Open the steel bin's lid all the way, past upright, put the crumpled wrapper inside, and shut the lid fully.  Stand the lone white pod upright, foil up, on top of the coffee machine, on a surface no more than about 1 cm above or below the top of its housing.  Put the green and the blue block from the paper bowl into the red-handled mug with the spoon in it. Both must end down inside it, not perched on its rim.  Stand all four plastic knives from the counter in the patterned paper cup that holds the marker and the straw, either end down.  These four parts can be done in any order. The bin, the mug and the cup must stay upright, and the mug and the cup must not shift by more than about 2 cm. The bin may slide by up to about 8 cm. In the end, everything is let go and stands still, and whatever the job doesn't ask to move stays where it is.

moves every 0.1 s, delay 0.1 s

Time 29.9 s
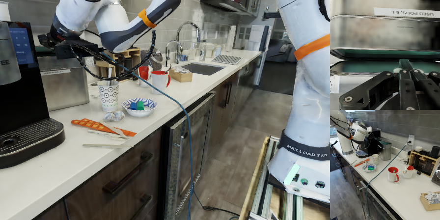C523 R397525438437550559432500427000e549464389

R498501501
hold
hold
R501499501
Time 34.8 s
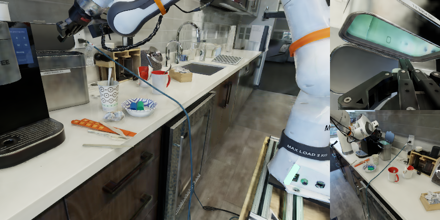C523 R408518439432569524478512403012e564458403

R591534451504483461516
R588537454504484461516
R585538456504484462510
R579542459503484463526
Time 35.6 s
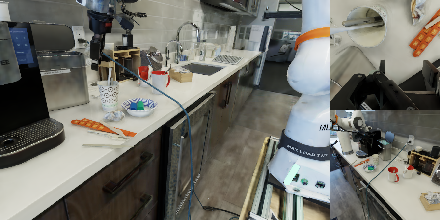C523 R446540416487599511520514403066e570451397

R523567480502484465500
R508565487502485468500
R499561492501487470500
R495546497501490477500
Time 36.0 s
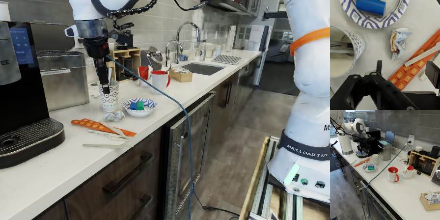C523 R452556410514598512536506407066e560459401

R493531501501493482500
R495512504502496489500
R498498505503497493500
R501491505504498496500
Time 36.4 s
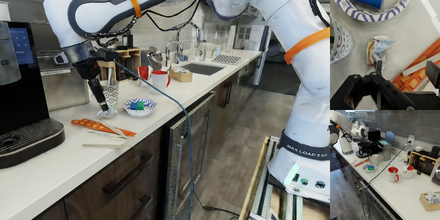C523 R449570409528595511542498409066e547473403

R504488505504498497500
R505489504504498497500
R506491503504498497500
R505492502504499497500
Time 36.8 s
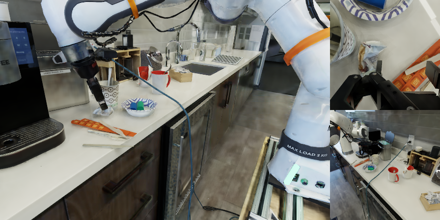C523 R449568410530595512543498410066e546474403

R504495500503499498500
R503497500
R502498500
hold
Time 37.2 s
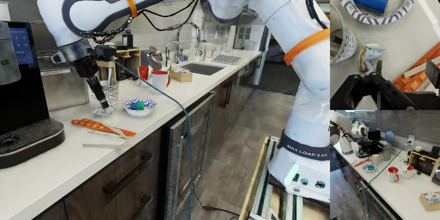C523 R450567410531594515544500410066e545474402

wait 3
R496500504500500501508
R492501508499499502508
R481503516498496503506
R471506522497493505500
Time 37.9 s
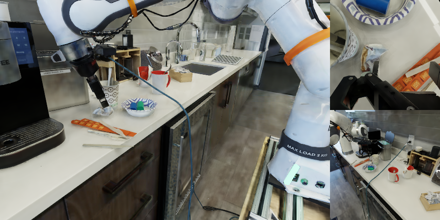C523 R449566411531594516545500410075e545475402

R468509522496493505500
R469513518496493504500
R475518511497495503500
R482521506498496503500
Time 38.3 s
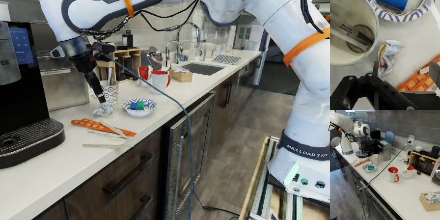C523 R444566418527595515549500413074e544478403

R488528503498497502500
R492534504498497502500
R494537505499498502500
R496538506499498502500
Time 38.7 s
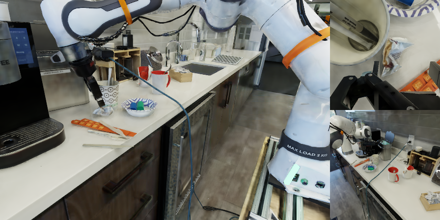C523 R443572419527595515549499413074e542481404

R498535504499498502500
R498530503499498502500
R498523502499498503500
R498518501499498503500
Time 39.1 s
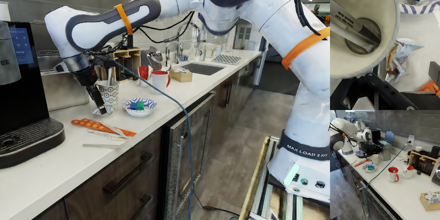C523 R444578420527595515550499413074e542483405

R497514501499498503500
R497511500
R496510500500499502460
R496509499500499502460
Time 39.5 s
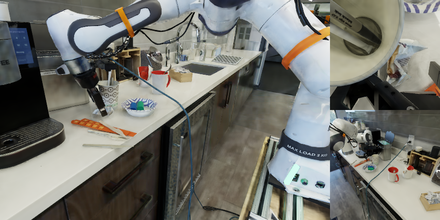C523 R444580421527595514550499414071e542483406

R496509499500499502460
R496509499499499502460
R497508500500499502460
R498506500500499501460
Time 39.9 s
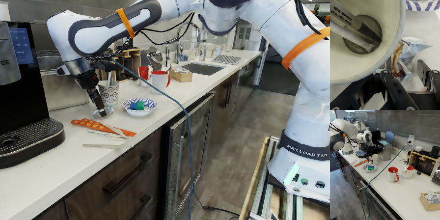C523 R443581421525596515551500414033e542483406

R499504500500499501468
R499503500500499501468
R500503500499500500468
R501503500
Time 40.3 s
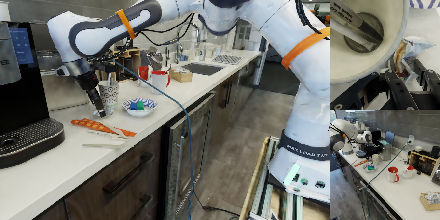C523 R443582421525596515551500414032e542483406

R501503500
R501503500
R501503500
R500500498
R500497497
R499487494
R498478491
R498466488
R498455485
R500452485
R503455486
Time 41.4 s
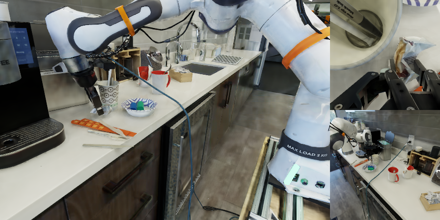C523 R441576419522596515552502414032e542481405

R505465489
R506475492499500497490
R506482493498500497490
R507485494498501497490
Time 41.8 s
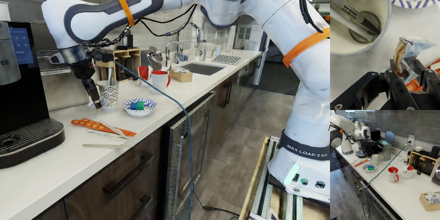C523 R441571418522596516552503415032e543479403

R507485494498501497490
R507485494498501497490
R506485495499501497490
R504488497
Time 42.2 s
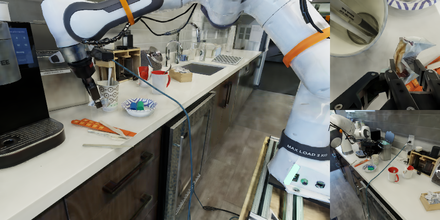C523 R442570417523596515552501414032e543478403

R501493498
hold
R499502500
R499503500
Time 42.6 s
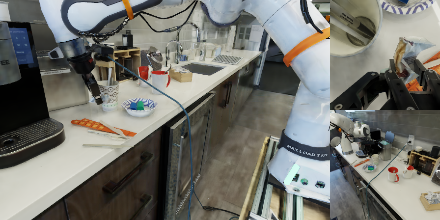C523 R443567416525596515551500414032e544477403

R499504501
R499504501
R499503501
R499503501
R499503501
R498502501
R498501501
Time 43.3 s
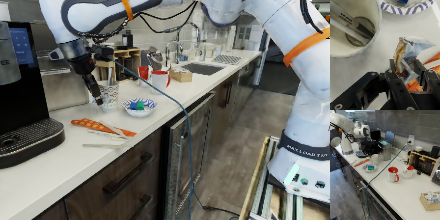C523 R443567416525596515551500414032e543478403

R498500500
R498500500
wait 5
R500498501500502502490
R500495501500504504490
R502488500500510509490
R505481500501515513490
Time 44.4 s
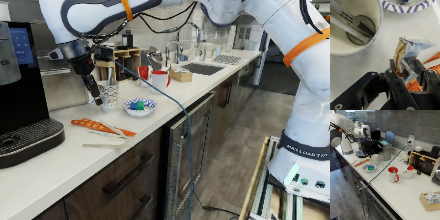C523 R441567416523596514549501413032e545476403

R512469501501521518490
R520459500502525520490
R527446501503528522490
R532439501504529522490
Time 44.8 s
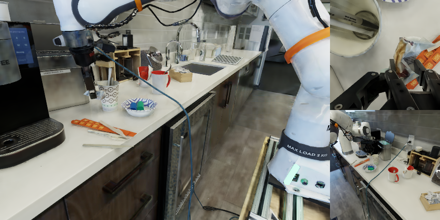C523 R438558418505599509528508404032e553467403

R531432505504529521490
R528430508504530520490
R514434517504529519490
R501440523504528519490
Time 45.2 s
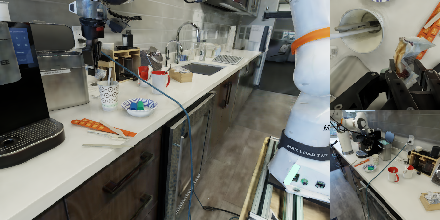C523 R439538420487599511502512401032e565455399

R480456530503527518490
R464469535502526518490
R447482540501524517490
R433491542501522517490
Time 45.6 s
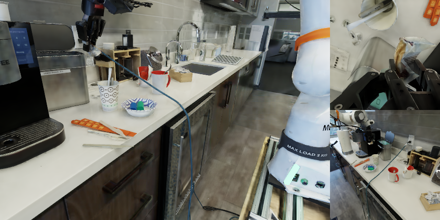C523 R433520429472594520474513404032e569451395

R422496541500521517490
R416499541499520516490
R416498540499519515490
R421495539499517514490
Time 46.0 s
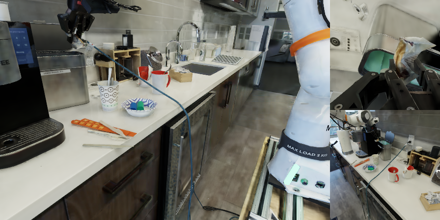C523 R413516441461588528454508412032e557462400

R442497530499513510490
R451496530500512509490
R462491532501511509490
R474496527500510506490
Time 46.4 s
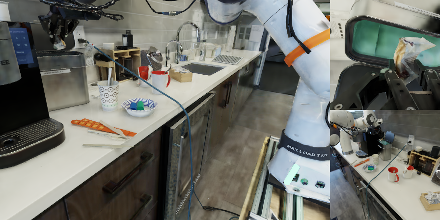C523 R396519447457585531445503417032e541480400

R480505525501508506490
R486509526501506506490
R495520524501505504490
R499535519500503501490
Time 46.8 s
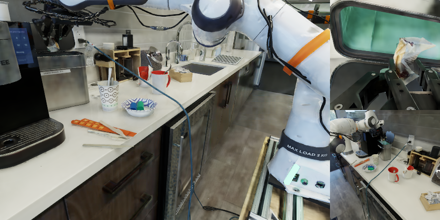C523 R389522450455583534440500420032e533495397

R500543514e508491515
R502546511
R504544509
R506540507
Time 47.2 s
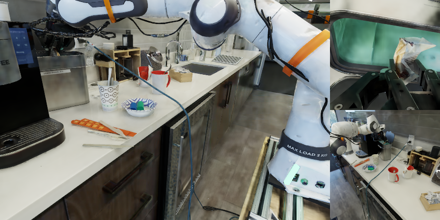C523 R387534452454582534440500420032e533497399

R508529506
R508520506
R509511506
R509506506
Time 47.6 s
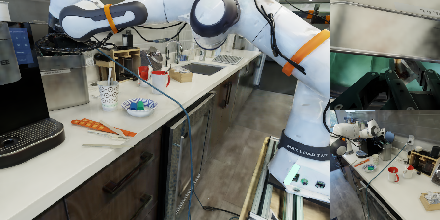C523 R387541452454582534440500420032e533497401

R509503506500503500520
R509501506500503500520
R509501506501503500520
R509501507501502500513
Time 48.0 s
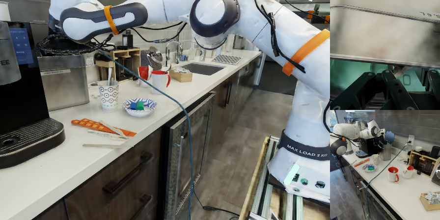C523 R387541453454582535439499420048e534496401

R509504504
R508510500
R506515495499500497500
R502516492499499497500
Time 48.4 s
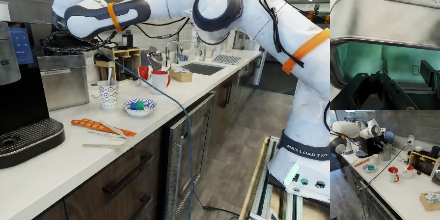C523 R389539456454581536438500422052e535494402

R500512492
R498506495
R497501497
R497498499
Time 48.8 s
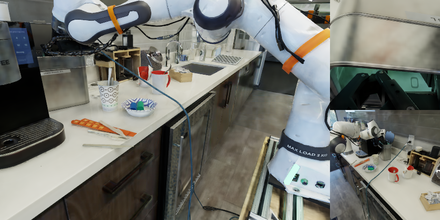C523 R390543454455582535438501421052e536493402

R498498500
R498498501
R498498501
R498499502
R498499501
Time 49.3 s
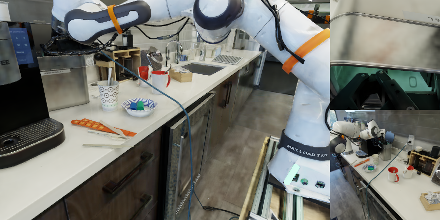C523 R390542454455582535438500421052e536493402

hold
R499502500
R499503501
R500504501
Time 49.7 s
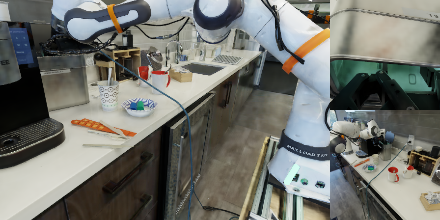C523 R389542454455582535438500421052e535493402

R500503501
R500502501
hold
hold
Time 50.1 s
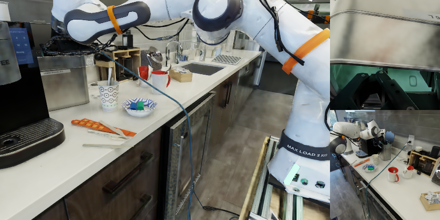C523 R389543454455582535438500421052e535494402

hold
hold
hold
hold
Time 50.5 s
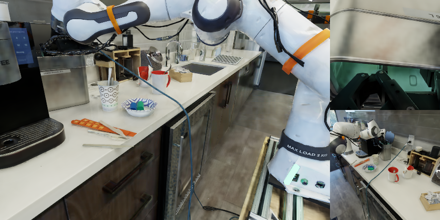C523 R389542454455582536439501421052e535494402

hold
R501493499
R502486498
R503467497
R505450496501499499500
R509440495505494497500
R512437495510490496500
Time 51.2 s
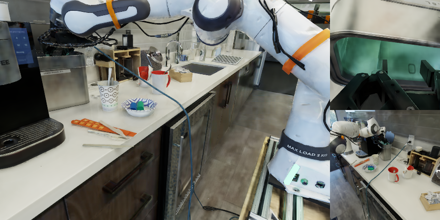C523 R389534454455581536439502421052e535493401

R516448495516484493510
R520461496520480491510
R524476496523478489508
R526484497525476489500
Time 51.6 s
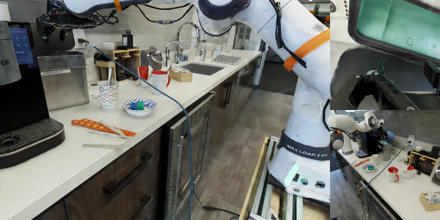C523 R391518453453578542452517414062e538486400

R527489498526475489510
R528491498526474489510
R528492498526474489507
R526492499526474489500
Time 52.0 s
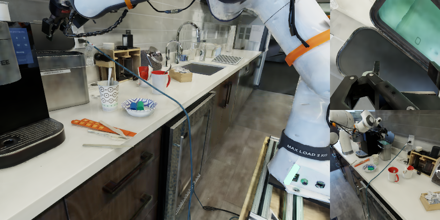C523 R394513454449570550480547414072e544475400

R521493501526474489510
R516494502526474489510
R511495503526474489508
R507496503526474490500
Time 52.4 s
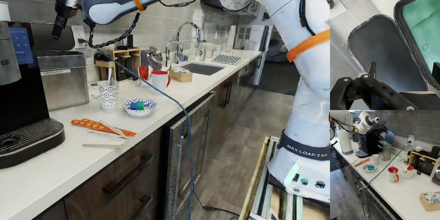C523 R395510455444563554504567426082e548470401

R503496503525474490500
R501497502525474490500
R498498504523475491500
R495499506521477492500
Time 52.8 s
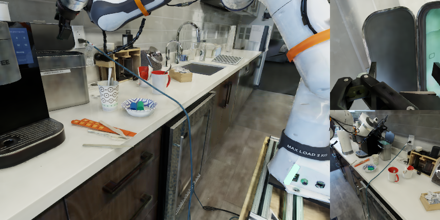C523 R394508457437555554528582450082e550470402

R487503514515482495500
R480506521509487497500
R472507527504492500500
R466508529501494502500
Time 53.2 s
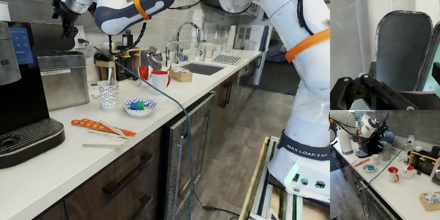C523 R391508463433551554542586470082e547475405

R468508525499496503500
R473507521498497503500
R481504511498499502500
R486501503497499502500
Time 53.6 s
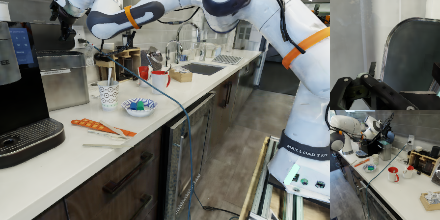C523 R385510470431550552542586472082e542486408

R491498498497499502500
R493497495498499502500
R496498495
R496499495
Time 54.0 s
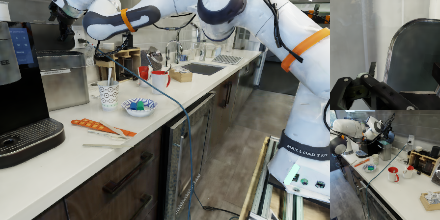C523 R383510471431550552541587472082e539491408

R497500496
R498500497
hold
hold
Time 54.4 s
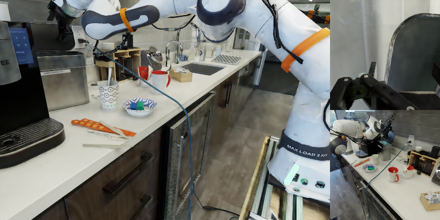C523 R382510470430550551541586471082e539491408

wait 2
R499501501
R498501502
R498505502
R498509502
R502509497
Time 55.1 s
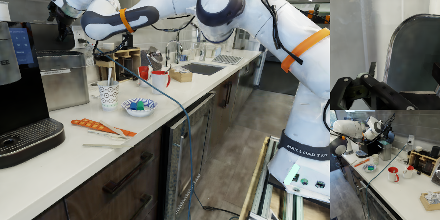C523 R382511470430550551541586471082e539492408

R506508492
R512504486
R519501481
R527497477499501498500
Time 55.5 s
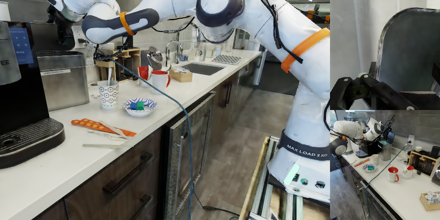C523 R381513468429550550540587471082e540490408

R534496474497501494500
R536497471494500489500
R538500469491500486500
R536509467492500486500
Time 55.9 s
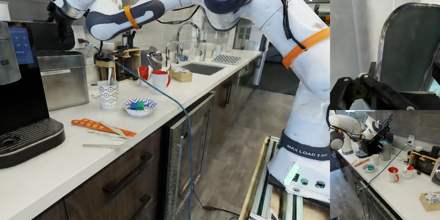C523 R385512462431554548543584468082e543482407

R534517465494499488500
R530526467497499492500
R527531469498499494500
R526528472499500496500
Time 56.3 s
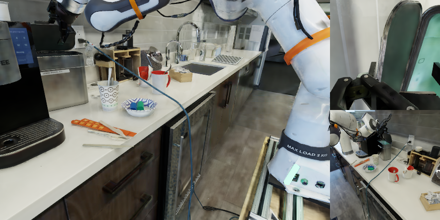C523 R391516454436563543552577464082e548475406

R525521477
R527510481
R529503483
R532495480
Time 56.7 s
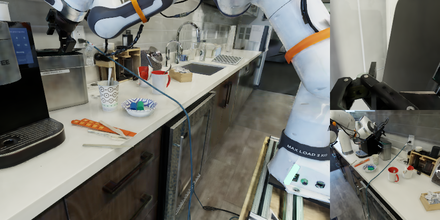C523 R393522447437566541554576463082e550471404

R535490477
R534489478
R533490481
R529494489
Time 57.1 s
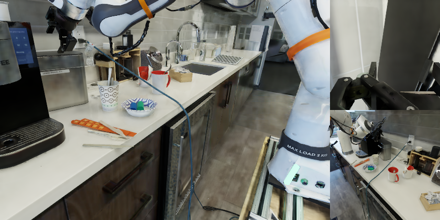C523 R397519440437565542554576463082e553466402

R525499495
R521502500
R519503503
R517503503
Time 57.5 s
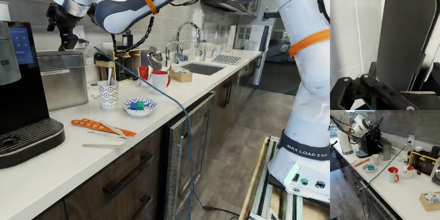C523 R399518438437565542554576463082e556462400

R516501503
R515502501
R513505498
R509509495
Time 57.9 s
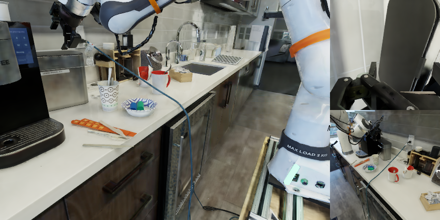C523 R402516440436563544552577464082e557461400

R505510495
R501508497
R498504499
R497500501
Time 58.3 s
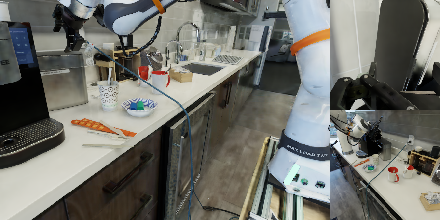C523 R404519438438565544553576463082e559459399

R496499501
R496499501
R496499501
R496499501
R496499501
R496499501
R496500501
R497501500
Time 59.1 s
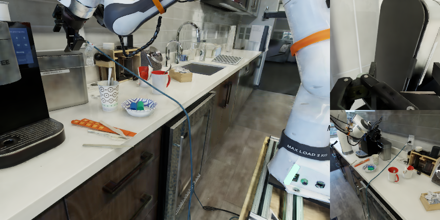C523 R404518438437564544553577463082e559459399

R497502500
R497502500
R498502499
R498501499
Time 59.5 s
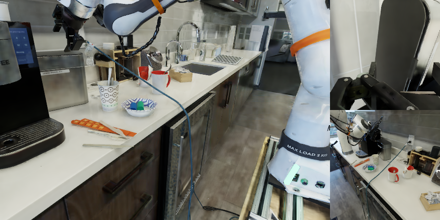C523 R404518439437564544553577463082e558460399

R499500498
R499499498
hold
hold
